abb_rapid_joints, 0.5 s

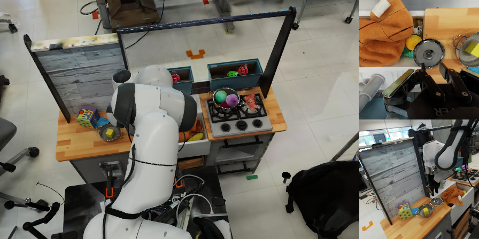R joints -18 58 21 -98 -44 154 31, 645 47 78, 8 -1 -100, -3 100 -1, 39. Camera -139 -80 1271, 53 -6 -84, -12 -99 0
MoveAbsJ [-17.7,57.6,20.8,-98.5,-43.7,154.1,30.7], vmax, fine, tool0;
g_MoveTo 39.0;

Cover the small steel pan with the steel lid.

MoveAbsJ [-17.4,61.8,20.7,-95.1,-43.1,153.9,30.0], vmax, fine, tool0;
g_MoveTo 39.3;
